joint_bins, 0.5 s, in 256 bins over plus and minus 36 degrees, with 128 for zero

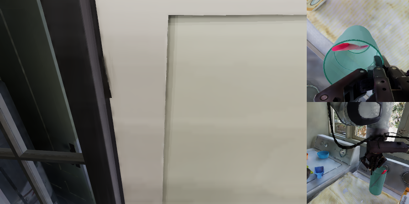R joints -15 10 -9 -116 0 130 -76, 547 -250 172, 4 -6 -100, -78 63 -7, 4. Camera -187 -1413 1011, -18 86 -48, 98 21 0

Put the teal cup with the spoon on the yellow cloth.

120 149 125 136 133 139 132 0
